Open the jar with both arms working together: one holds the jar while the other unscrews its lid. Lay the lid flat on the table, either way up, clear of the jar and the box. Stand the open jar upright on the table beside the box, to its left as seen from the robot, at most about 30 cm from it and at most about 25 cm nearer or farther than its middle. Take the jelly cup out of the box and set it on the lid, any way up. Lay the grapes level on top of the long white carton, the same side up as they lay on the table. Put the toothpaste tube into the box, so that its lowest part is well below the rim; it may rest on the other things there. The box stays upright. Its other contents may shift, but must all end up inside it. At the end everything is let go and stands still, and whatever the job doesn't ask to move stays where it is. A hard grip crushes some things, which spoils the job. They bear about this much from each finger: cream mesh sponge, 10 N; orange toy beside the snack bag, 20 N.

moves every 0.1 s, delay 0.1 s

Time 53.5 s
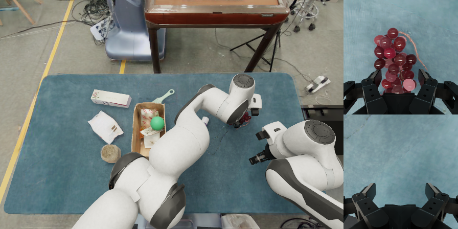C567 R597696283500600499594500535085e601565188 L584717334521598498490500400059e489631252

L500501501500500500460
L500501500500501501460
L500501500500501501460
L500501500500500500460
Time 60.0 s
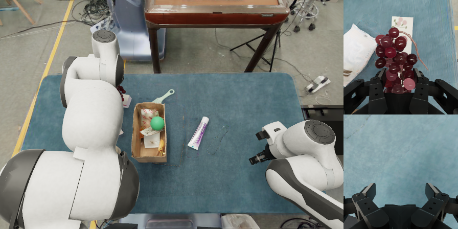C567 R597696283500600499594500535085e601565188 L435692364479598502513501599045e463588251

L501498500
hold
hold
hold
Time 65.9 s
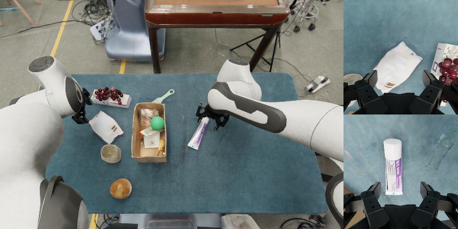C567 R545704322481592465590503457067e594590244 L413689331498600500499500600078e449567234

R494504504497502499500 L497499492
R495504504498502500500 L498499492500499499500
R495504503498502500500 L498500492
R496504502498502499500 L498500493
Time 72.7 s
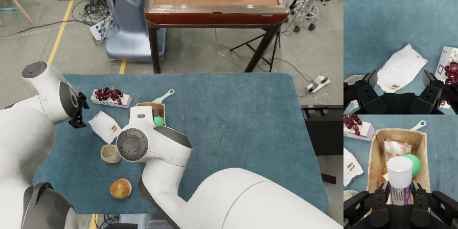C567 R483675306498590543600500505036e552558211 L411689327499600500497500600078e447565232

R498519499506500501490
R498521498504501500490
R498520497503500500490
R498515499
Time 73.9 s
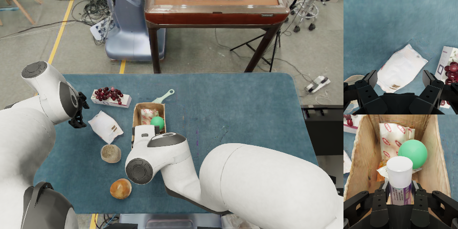C567 R483692304498586551600500505036e556564227 L411689327499600500497500600078e447565232

R498507502
R498503502
R497499502
R498498501
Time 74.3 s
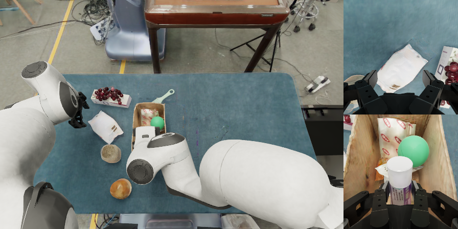C567 R483695304497586550600500505036e557565229 L411689327499600500497500600078e447565232

R498498501
R499499501
R499498501
R499499501
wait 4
R500499500500500500514
R500499500500500500510
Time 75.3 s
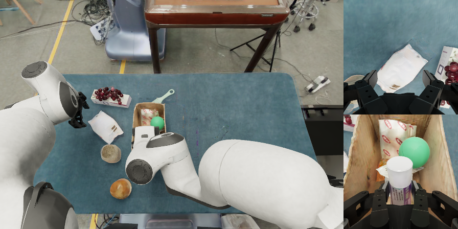C567 R482694304498586551600500505036e556565229 L411689327499600500497500600078e447565232

R500499500500500500510
R500499499500500500505
R501489493
R501479487
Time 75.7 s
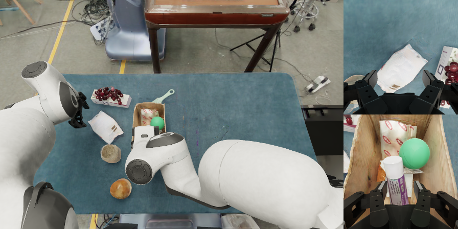C567 R482694304497586551600500505047e556565227 L411689327499600500497500600078e447565232

R502467486496500500500
R501475491494500500500
R501477496493500500500
R501482495493500500500
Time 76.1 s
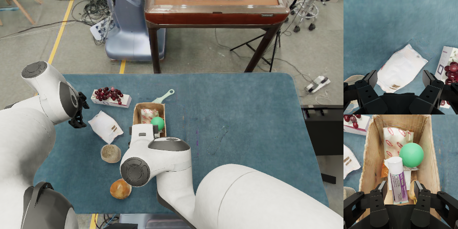C567 R483682300498589546600501504047e551558211 L411689327499600500497500600078e447565232

R501479496492500499519
R499483497493499499519
R499482498490499500517
R501486500492500500507
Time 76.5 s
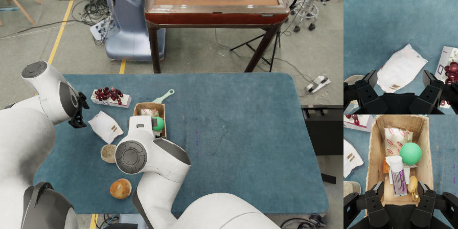C567 R483675299498593537600500505062e545556201 L411689327499600500497500600078e447565232

R499484500493500500512
R498485498493499500512
R500490500495499500510
R500495501
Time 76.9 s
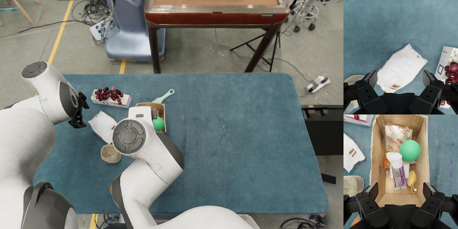C567 R483670298498596527600500505077e543556196 L411689327499600500497500600078e447565232

hold
hold
R499499502
R499499501
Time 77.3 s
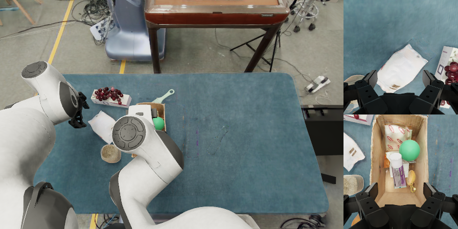C567 R483669298499596527600500505078e542556196 L411689327499600500497500600078e447565232

hold
hold
hold
hold
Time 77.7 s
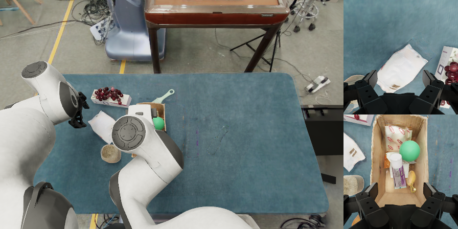C567 R483669298499596527600500505078e542556196 L411689327499600500497500600078e447565232

hold
hold
hold
hold
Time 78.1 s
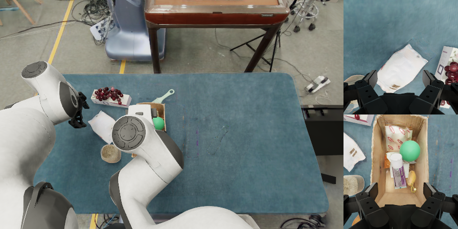C567 R483669298499596527600500505078e543556196 L411689327499600500497500600078e447565232

hold
hold
hold
hold
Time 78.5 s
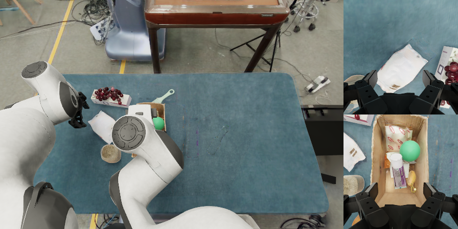C567 R483669298499596527600500505078e543556196 L411689327499600500497500600078e447565232

done
